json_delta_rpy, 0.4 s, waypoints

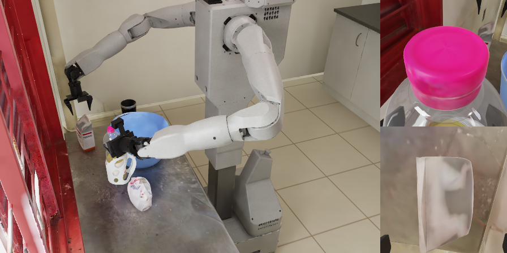R 695 -292 223, -4 21 -98, 98 18 0, 89. L 617 254 380, 45 -83 -34, -88 -47 0, 64. Base. Head 0 61. Camera 753 1529 1307, -28 -77 -56, -94 34 0

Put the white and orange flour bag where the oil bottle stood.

{"right": {"position": {"x": 5.5, "y": -0.7, "z": -35.8}, "grip": 1.00}, "left": {"position": {"x": 0.0, "y": -0.1, "z": 0.0}, "rotation": {"roll": 0.2, "pitch": 0.2, "yaw": -0.1}, "grip": 0.25}}
